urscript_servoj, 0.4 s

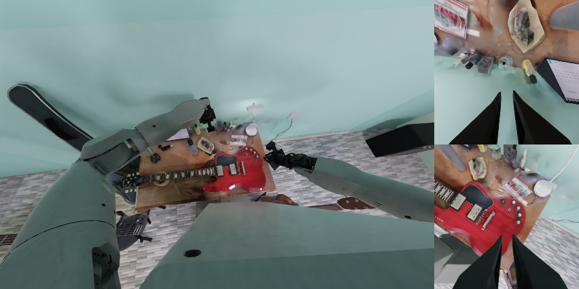R joints -1 -75 48 125 -62 -32 -16, 358 -239 239, 41 32 -85, 61 -80 -1, 18. L joints 53 34 -78 -82 -49 -21 66, 631 100 223, 23 -2 -97, -27 96 -8, 21. Torso joints -223. Base. Head 0 66. Camera 161 64 919, 39 -3 -92, -4 -100 1
servoj([-0.0188, -1.3015, 0.8368, 2.1841, -1.0735, -0.5565, -0.2751]) # right
rq_move(203) # right
servoj([0.9197, 0.6009, -1.3531, -1.4393, -0.8490, -0.3605, 1.1436]) # left
rq_move(196) # left
set_torso([-0.223])
set_base([0.000, 0.000, 0.0000])
set_head([-0.0001, 1.1449])

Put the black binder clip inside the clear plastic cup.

rq_move(204) # right
servoj([0.8718, 0.7170, -1.2851, -1.5515, -0.7153, -0.2482, 1.2094]) # left
rq_move(198) # left
set_base([0.000, 0.000, 0.0006])
